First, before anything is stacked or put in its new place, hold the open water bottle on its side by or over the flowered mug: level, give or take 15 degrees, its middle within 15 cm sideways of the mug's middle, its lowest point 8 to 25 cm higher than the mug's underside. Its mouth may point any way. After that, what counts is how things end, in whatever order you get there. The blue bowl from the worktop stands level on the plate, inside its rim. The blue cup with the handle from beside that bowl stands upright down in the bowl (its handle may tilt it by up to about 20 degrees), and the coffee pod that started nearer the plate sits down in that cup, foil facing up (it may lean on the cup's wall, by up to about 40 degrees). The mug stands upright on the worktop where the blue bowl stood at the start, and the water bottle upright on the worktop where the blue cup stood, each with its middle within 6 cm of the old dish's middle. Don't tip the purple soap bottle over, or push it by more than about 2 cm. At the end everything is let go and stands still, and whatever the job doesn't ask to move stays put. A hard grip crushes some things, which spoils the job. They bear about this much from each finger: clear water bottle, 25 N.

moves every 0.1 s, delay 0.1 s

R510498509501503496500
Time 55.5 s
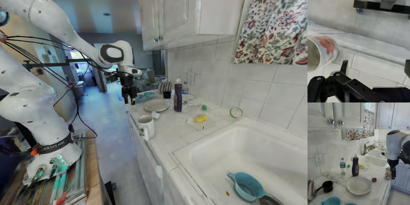C523 R460563393501597475436520575088e368449350

R520496517502507493500
R540492534504513486500
R557489548505518481500
R568488555506520478500
R574489559506522477500
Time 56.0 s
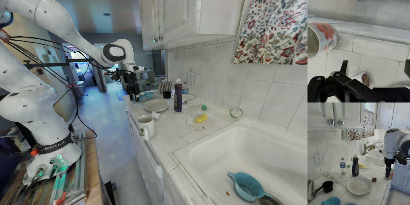C523 R469560402511597479449523583088e372449353

R576490559506523477500
R576490560506523477500
R577490561507523476500
R577489562508523476500
R578489562508523476500
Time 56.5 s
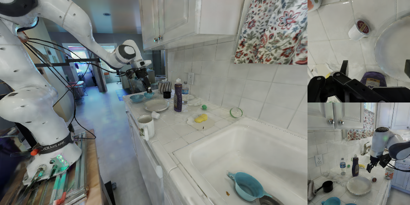C523 R494555422535592480482527595088e387450363

R578489563508523476500
R577489564508523476500
R576489564508524477500
R576488562507525477500
R577487561507525476500
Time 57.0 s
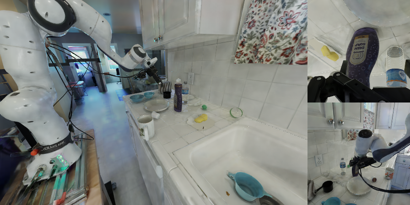C523 R519550444555580477516517597088e406459375

R572488555506522478500
R565490550505520480500
R551492538503516484500
R540492528502512488500
R527492517500508492500
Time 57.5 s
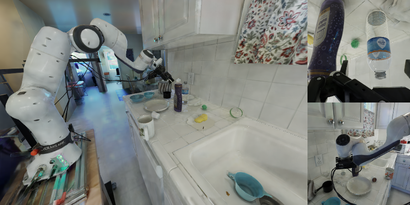C523 R539548461566569469541503591088e420475391

R518492508500505494500
R512492503499504496500
R507492500499503497500
R505493500498502497500
R504494500498502497500
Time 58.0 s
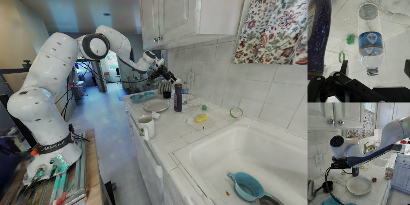C523 R544547464567566467545500589088e423481396

R503496500499501498500
R502498500
hold
hold
hold
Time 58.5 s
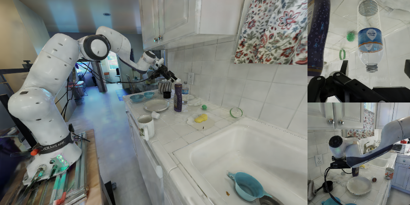C523 R545546464568565465546500589088e423483397

hold
hold
R507507497500503500500
R515515495500506500500
R529527491500509500500
R540538489500511500500
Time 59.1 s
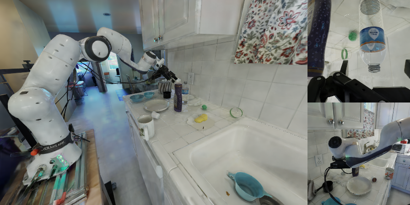C523 R547547463567564462549500587088e424485398

R542542488501509501500
R540542488502507501500
R533535490503504502500
R527527490503502503500
R519517494503500503500
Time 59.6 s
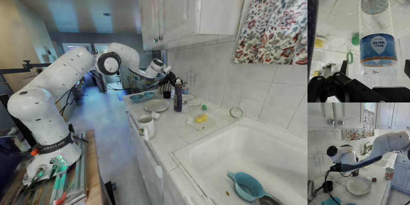C523 R560561456565561455557501582088e432502402

R513511497503499504500
R507507501502498504500
R504504503502498504500
R502504503502498504500
R501504502502498504500
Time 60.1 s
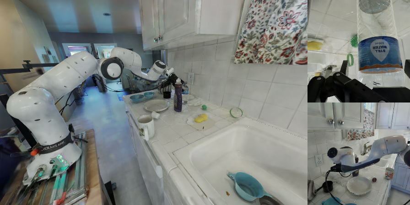C523 R564564454564561454559499581088e434508403

R501504502502498505500
R500504502502498505500
R501503501501498504500
R502502500
R502502500
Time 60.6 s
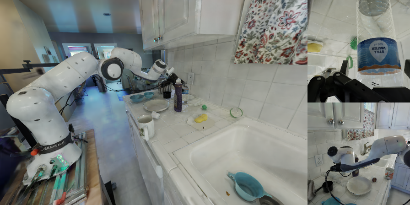C523 R564564455563564455558500582088e435508403

R502502501
R501501501
hold
hold
hold
hold
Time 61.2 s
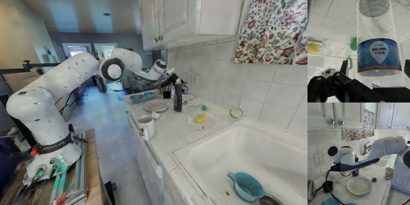C523 R564565455562565456557501582088e435509402

hold
hold
R500500500500500500471
R500500500500500500471
R500500500500500500472
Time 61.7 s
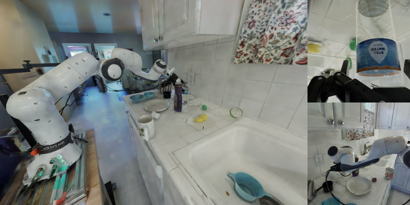C523 R564565455562565456557501582082e435509402

R500500500500500500482
R500500500500500500490
hold
R500490500
R500481500
R494466502
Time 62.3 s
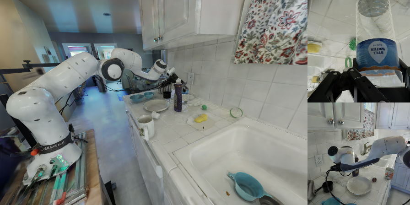C523 R564564455563564456557500582059e435508402

R487454504
R465454513
R443459522
R424469519495499504500
R414477511491498506500
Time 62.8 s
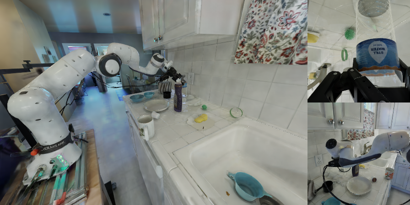C523 R559551462565564459554498584059e431502403

R413483488486494509500
R415485468481491511500
R417487449475486514500
R418486436471482517500
R418485427467479518500
